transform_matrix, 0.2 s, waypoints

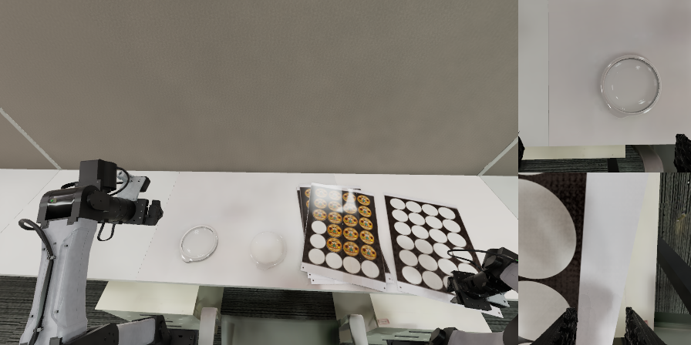R 163 -542 39, 4 -2 -100, -99 12 -4, 33. L 275 440 324, 48 -1 -88, -3 -100 0, 94. Camera -55 75 856, 69 5 -73, 4 -100 -2
right matrix: -0.122 -0.992 0.037 0.163 -0.992 0.121 -0.016 -0.542 0.011 -0.039 -0.999 0.039; gripper: 0.033
left matrix: 0.878 -0.031 0.478 0.275 -0.028 -1.000 -0.012 0.440 0.478 -0.003 -0.878 0.324; gripper: 0.094

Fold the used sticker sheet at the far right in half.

right matrix: -0.218 -0.976 -0.007 0.155 -0.976 0.218 0.009 -0.542 -0.007 0.009 -1.000 0.034; gripper: 0.032
